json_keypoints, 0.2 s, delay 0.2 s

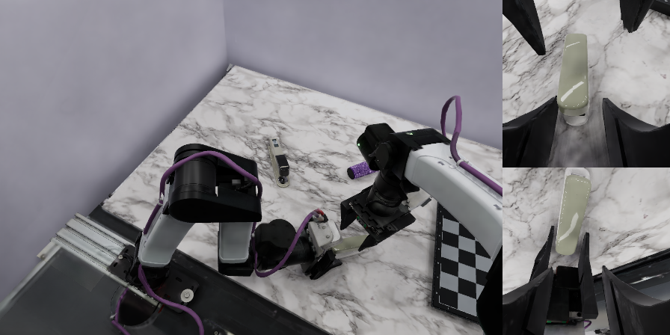R 257 -54 108, -2 -2 -100, -54 -84 3, 52. L 239 -27 29, 65 -73 -22, -74 -67 0, 48. Camera -111 -6 726, 54 29 -79, 47 -88 -1
{"right": {"points": [259.2, -50.7, 227.5, 276.4, -23.4, 106.4, 237.1, -83.9, 108.7]}, "left": {"points": [160.9, 60.3, 54.7, 213.8, -49.7, 29.1, 264.5, -4.3, 28.8]}}

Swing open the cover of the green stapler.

{"right": {"points": [258.7, -50.9, 229.5, 277.3, -22.9, 108.9, 238.1, -82.9, 110.2]}, "left": {"points": [165.5, 58.4, 48.2, 218.5, -50.9, 20.0, 269.2, -5.2, 20.5]}}
